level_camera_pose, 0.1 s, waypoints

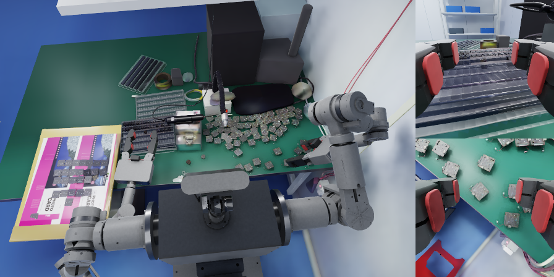R 431 1174 574, -31 90 30, 71 1 70, 106. L -381 1183 715, 7 3 100, 100 5 -7, 106. Camera 1284, -2 87 50, 100 2 0
R608793393469590530571501570106 L405796429507503600600505493106

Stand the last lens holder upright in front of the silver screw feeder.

R608793393470590530571500570106 L405796429507504600600505492106
